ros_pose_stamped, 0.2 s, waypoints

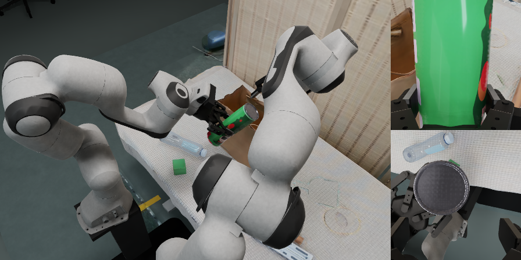R 505 22 444, -38 38 -84, -6 -92 -39, 85. L 457 104 314, 58 -56 -59, -68 -73 2, 59. Camera -82 -411 1170, 38 51 -77, 80 -60 0
right_pose: {position: {x: 0.5054, y: 0.0219, z: 0.4440}, orientation: {x: -0.960, y: -0.011, z: 0.198, w: 0.199}}
right_gripper: {position: 0.0849}
left_pose: {position: {x: 0.4573, y: 0.1045, z: 0.3144}, orientation: {x: 0.833, y: -0.322, z: 0.416, w: 0.173}}
left_gripper: {position: 0.0586}

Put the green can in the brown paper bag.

right_pose: {position: {x: 0.5121, y: 0.0331, z: 0.4365}, orientation: {x: -0.953, y: -0.028, z: 0.214, w: 0.211}}
right_gripper: {position: 0.0850}
left_pose: {position: {x: 0.4380, y: 0.0969, z: 0.3105}, orientation: {x: 0.823, y: -0.332, z: 0.428, w: 0.171}}
left_gripper: {position: 0.0188}
